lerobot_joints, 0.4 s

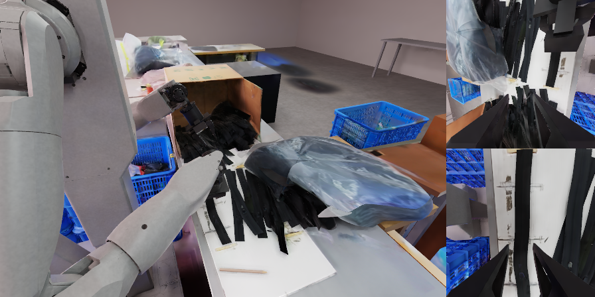R joints 6 -38 28 120 39 -41 78, 338 -123 41, 2 33 -94, 100 -7 -1, 42. L joints -4 18 -30 -133 -80 34 90, 391 25 186, 44 -26 -86, -89 2 -46, 43. Camera 174 -689 628, 30 79 -54, 94 -35 0
{"right_j1.pos": 6.4, "right_j2.pos": -38.0, "right_j3.pos": 27.7, "right_j4.pos": 120.2, "right_j5.pos": 38.6, "right_j6.pos": -40.7, "right_j7.pos": 77.8, "right_grip.pos": 47, "left_j1.pos": -3.9, "left_j2.pos": 17.6, "left_j3.pos": -29.9, "left_j4.pos": -133.5, "left_j5.pos": -79.9, "left_j6.pos": 34.2, "left_j7.pos": 89.5, "left_grip.pos": 47}

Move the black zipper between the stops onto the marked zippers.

{"right_j1.pos": 9.0, "right_j2.pos": -35.0, "right_j3.pos": 25.3, "right_j4.pos": 118.9, "right_j5.pos": 40.4, "right_j6.pos": -40.1, "right_j7.pos": 77.0, "right_grip.pos": 49, "left_j1.pos": -3.9, "left_j2.pos": 17.6, "left_j3.pos": -29.9, "left_j4.pos": -133.5, "left_j5.pos": -79.9, "left_j6.pos": 34.3, "left_j7.pos": 89.5, "left_grip.pos": 47}
